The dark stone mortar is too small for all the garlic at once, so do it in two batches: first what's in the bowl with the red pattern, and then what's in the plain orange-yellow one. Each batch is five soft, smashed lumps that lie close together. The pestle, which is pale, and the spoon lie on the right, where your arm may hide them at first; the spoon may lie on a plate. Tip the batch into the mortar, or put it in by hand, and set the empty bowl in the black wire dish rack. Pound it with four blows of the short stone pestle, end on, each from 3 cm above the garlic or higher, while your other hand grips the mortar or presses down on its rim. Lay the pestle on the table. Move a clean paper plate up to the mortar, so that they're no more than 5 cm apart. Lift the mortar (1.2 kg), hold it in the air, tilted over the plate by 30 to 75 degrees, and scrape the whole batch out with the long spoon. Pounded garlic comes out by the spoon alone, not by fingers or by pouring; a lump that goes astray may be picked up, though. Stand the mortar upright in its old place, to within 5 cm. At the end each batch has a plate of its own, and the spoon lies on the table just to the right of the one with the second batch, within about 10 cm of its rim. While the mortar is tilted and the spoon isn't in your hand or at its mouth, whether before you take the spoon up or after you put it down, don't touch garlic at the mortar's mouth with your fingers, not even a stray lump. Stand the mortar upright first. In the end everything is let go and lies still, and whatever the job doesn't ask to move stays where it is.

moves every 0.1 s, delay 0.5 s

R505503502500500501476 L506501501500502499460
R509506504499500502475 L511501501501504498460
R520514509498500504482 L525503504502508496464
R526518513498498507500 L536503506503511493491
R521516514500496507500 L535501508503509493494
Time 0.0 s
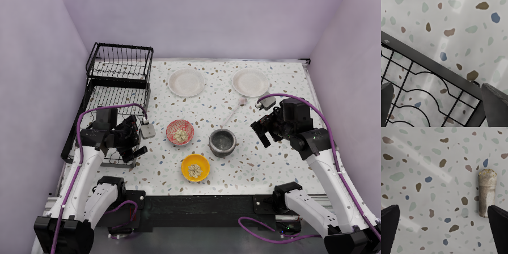C561 R572689357479570568578471555087 L452706348548579538537521410087

R518515516501493508500 L537500510504508492500
R517514519503491509500 L541498512505509490500
R522515521503491510500 L547499512505511489500
R515509517504492508500 L536496510504508490500
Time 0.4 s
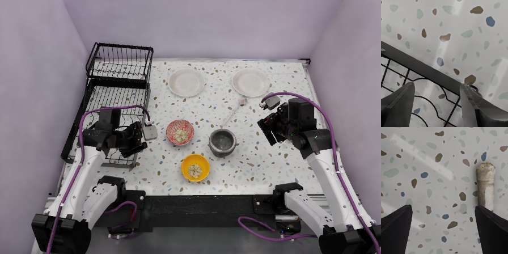C561 R578692358481572567581473552063 L456707347551579535532521407043

R513509517504491508500 L537495511505508489500
R515509518505491508500 L541494510505510488500
R522513520504493509500 L547496509505512488500
R520509518504494507500 L542495507503511489500
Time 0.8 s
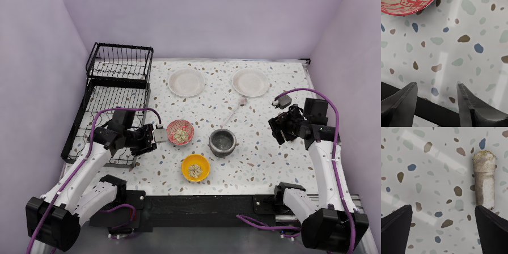C561 R588700361477574563584483551063 L466710348558577529521520404040

R516502519507493506500 L537493508504509489500
R513494520509493504500 L533491508504508489500
R515492521509495504500 L531492506504508490500
R514492520508495503500 L529493503503508491500
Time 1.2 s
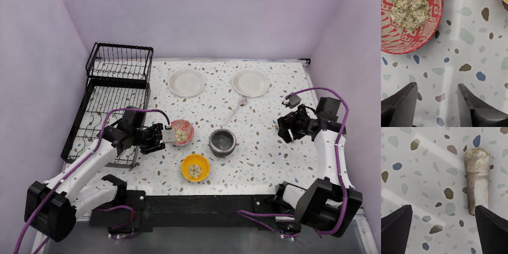C561 R595706364470574560585492553063 L476711350564573525512522403040

R511491518507496503500 L525492503502507491500
R510490516507496503500 L521492502502505492500
R508489515507497502500 L519492502501505493500
R508490514506497502500 L518492501501505493500
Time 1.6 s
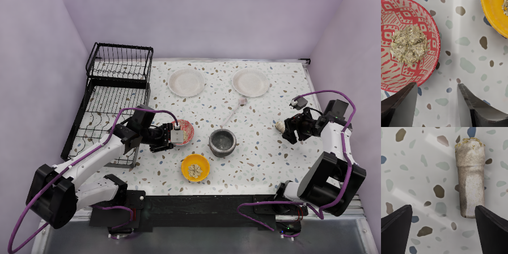C561 R602713366464573557584500554063 L486712352571568520504524403040

R507490513506497502500 L518493501501505493500
R508491513506497503500 L518492501501505493500
R506490512506498503500 L516491501502504494500
R503489511506498502500 L513491500501503494500
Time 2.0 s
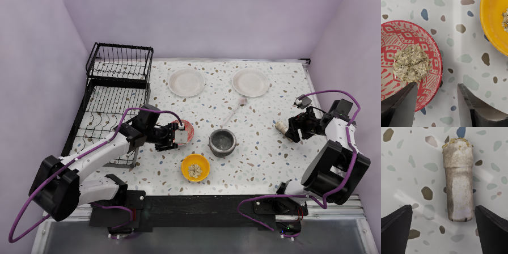C561 R605715368461572557584501555063 L490713353573566518501525403040

R501487510506498502500 L510491500501503495500
R501486510506498501500 L509491500500502495500
R501486510506498501500 L508492500500502495500
R501486510506498501500 L508492500500502496500
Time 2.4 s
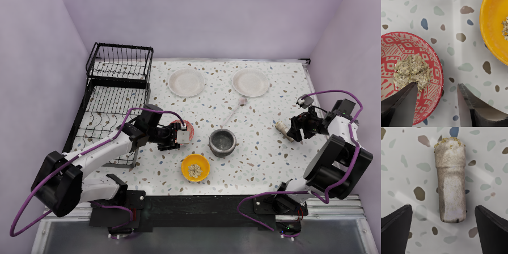C561 R607716369460572557583502555063 L493713353575564516498526403040

R501488508505498501500 L507492500500502496500
R500493504503499501500 L505494500500501497500
R499498501 L504495501
R498501499 L503496501
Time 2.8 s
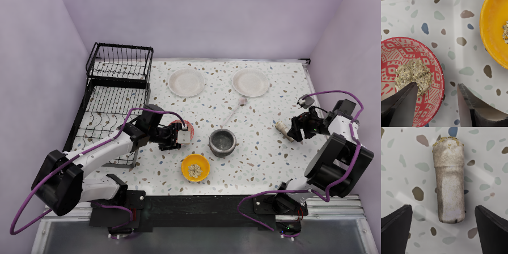C561 R607716370459571557583503556063 L494713353576563515498526404040

R499501499 L502497501
R499501499 L501498501
L500498502
R499501499 L500498502
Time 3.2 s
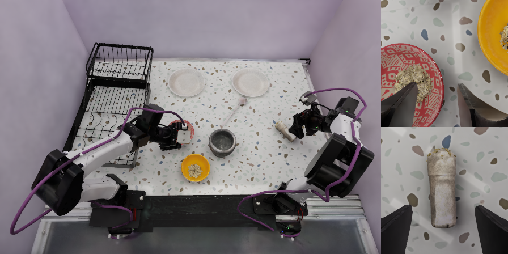C561 R608713372458568560582500557063 L495712353578561514497526403040

L500498502
L500498502
L500498502
L500498502
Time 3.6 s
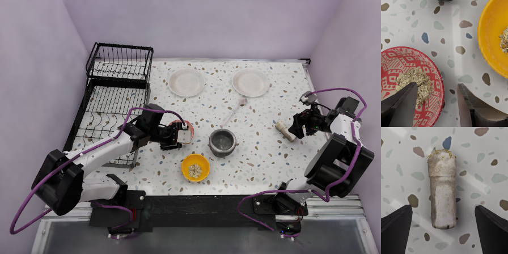C561 R608713372458568560582500557063 L496711353579560514497526404040

hold
hold
hold
R500501498
R500501499
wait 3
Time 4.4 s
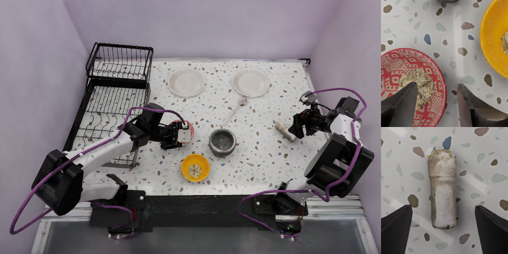C561 R608713372458568560582500557063 L496711353579560514497527404040

R501501498 L498505500
R501501499 L498508500
R500501499 L497517501
L497525502
L496532502
L495534500
L496528501
L497518501
L498514501
L497514500
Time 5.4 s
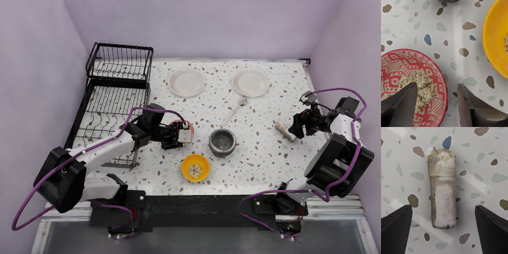C561 R608713372458568560582500557063 L496714354579560514497526404040

L496516498
L495519497
L495518497
L496517497
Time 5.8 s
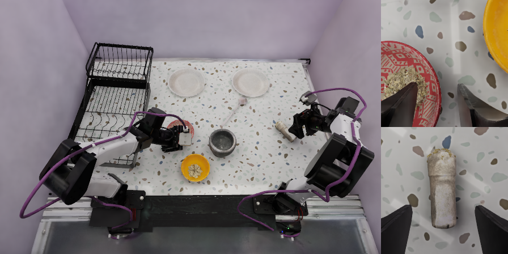C561 R608713372458568560582500557063 L496721355578561514498526403040

L496514496
L496511495
L495509494
L495508494
